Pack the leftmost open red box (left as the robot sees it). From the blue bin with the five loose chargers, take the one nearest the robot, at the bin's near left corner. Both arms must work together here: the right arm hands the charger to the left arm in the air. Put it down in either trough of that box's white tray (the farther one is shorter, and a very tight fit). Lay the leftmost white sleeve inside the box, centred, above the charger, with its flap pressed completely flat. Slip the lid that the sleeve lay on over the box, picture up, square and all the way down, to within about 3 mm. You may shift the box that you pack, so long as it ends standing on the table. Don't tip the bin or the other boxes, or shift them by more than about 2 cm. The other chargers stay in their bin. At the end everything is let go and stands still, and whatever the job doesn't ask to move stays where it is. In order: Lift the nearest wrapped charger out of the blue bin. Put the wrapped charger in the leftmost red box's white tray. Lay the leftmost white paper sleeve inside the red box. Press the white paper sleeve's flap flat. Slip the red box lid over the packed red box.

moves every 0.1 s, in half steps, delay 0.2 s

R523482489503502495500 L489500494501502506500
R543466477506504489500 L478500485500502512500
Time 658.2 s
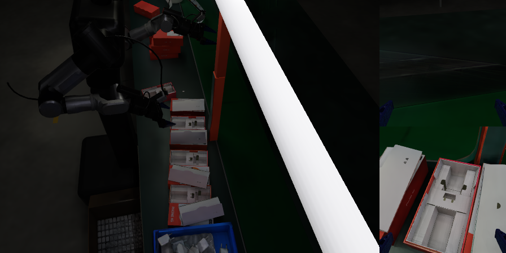C552 R478765473576560525530502405103e367698436 L538734588596529497497499400103e408728582

R570442457509506480500 L464498477501504518500
R583432447513508478500 L455498468502506524500e497490547
R573434420511514482500 L448498465502508526494e501486563
R556440403510520488500 L446496464506510527494
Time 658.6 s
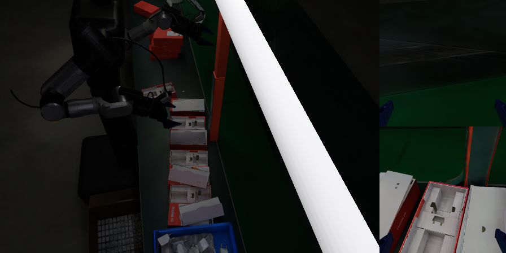C552 R490755466583549526526507404103e370698431 L531735584591542495495498400103e408728584

R523458385507528503491 L448496461502508528494
R498472377504532514491 L450492463502508526500e529486532
R479482376503532518490 L448494463502508526495e532482536
R473484375503530518494 L448496463504508526500
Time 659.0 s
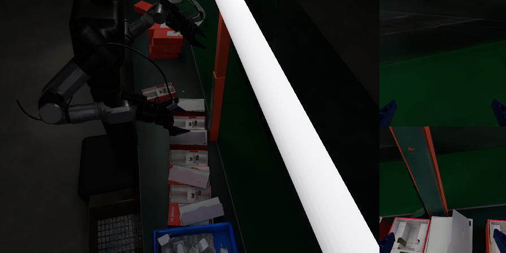C552 R496746444586549513507513401096e372695424 L520736577579560491490498401096e411726592

R471486375503530520491 L448496461502508526495
R471488373503530520494 L448496463502508528500
R471488373503530518491 L450496465502508528500e553472529
R469488371503532518494 L450496465502508526500e552458553
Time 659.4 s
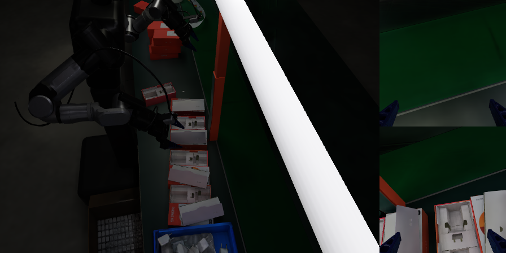C552 R490744419580560497484517403086e371686419 L508736570565575488485497401091e419722597

R469492371503532520491 L449498469504508526495
R469496371503530520494 L447498468504508528495
R467502372503532520491 L447498469506508527495e564406575
R467508372503532520494 L449498471506508527500e560416548
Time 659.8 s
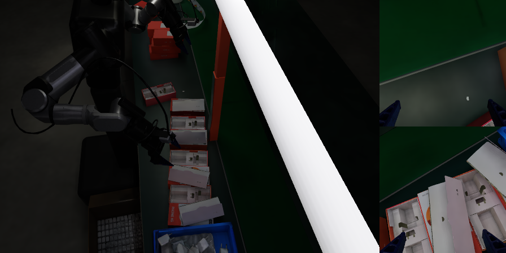C552 R484742394568571483461516409075e374677412 L497736562547587485481493402087e430712607

R467516373501528518495 L455498472504508524500
R467520373500524516500 L460500476503506522500
R468528377500520514500 L467500481503504518500e531458507
R468532377498518512500 L474500486502504514500e527462506
